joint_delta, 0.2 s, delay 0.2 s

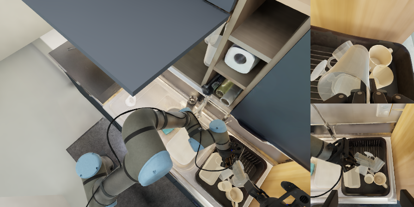R joints -73 -55 -112 -78 84 15, 375 -315 612, 46 2 -89, 0 -100 -1, 88. L joints -111 -128 -99 -34 50 57, 507 -268 240, -12 -66 -74, -97 -6 21, 7. Camera 133 -41 1290, 32 30 -90, 68 -73 0

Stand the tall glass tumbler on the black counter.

L525518490477497525493
